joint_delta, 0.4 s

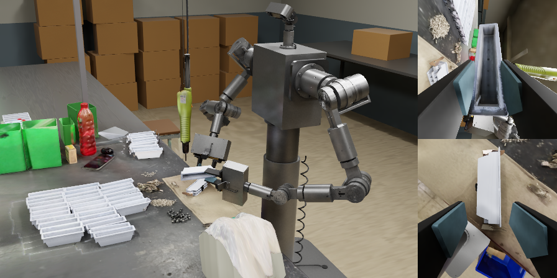R joints 135 -94 4 97 21 -83 -131, 343 -28 65, 38 32 -87, 70 -72 4, 52. L joints -74 -71 134 -101 3 -18 -104, 392 162 138, 66 -74 8, 7 18 98, 28. Camera 942 1678 871, -32 -88 -34, -94 34 0

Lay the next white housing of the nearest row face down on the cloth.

R500500500500500500500499 L541505487521519403444495
